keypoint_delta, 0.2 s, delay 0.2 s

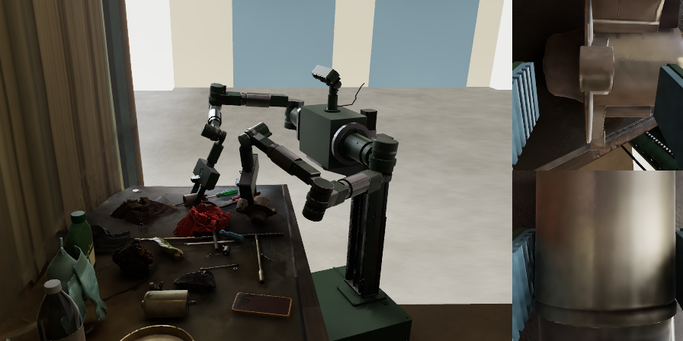R -255 783 1810, -42 90 -11, -42 -8 90, 52. L -15 690 1606, 8 89 45, 15 -46 88, 50. Camera 818, 0 34 94, 100 0 0

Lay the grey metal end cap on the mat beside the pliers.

R503480501490498520508502480 L500500500501498505500502497
